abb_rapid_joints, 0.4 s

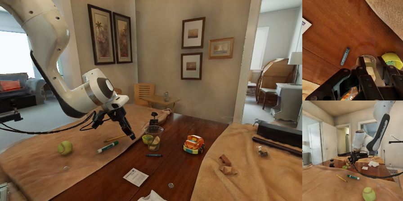R joints 56 20 -45 -140 -44 171 85, 545 92 93, 40 -24 -88, 46 89 -4, 25. Camera 192 -445 445, 64 72 -27, 75 -66 -1
MoveAbsJ [56.2,19.7,-45.3,-139.8,-43.9,170.9,84.6], vmax, fine, tool0;
g_MoveTo 24.9;

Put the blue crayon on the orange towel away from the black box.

MoveAbsJ [70.3,44.1,-62.9,-139.3,-49.2,189.2,107.5], vmax, fine, tool0;
g_MoveTo 25.4;
